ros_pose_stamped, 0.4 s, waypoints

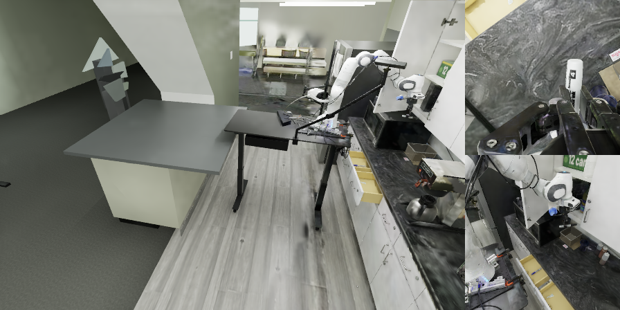R 604 -56 521, 8 -10 -99, 47 88 -5, 15. Camera -323 -2318 1355, -24 81 -54, 96 28 0
pose: {position: {x: 0.6036, y: -0.0563, z: 0.5209}, orientation: {x: 0.243, y: 0.968, z: -0.038, w: 0.049}}
gripper: {position: 0.0154}

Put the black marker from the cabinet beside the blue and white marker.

pose: {position: {x: 0.5310, y: -0.1071, z: 0.4592}, orientation: {x: 0.004, y: 0.988, z: -0.153, w: 0.003}}
gripper: {position: 0.0000}
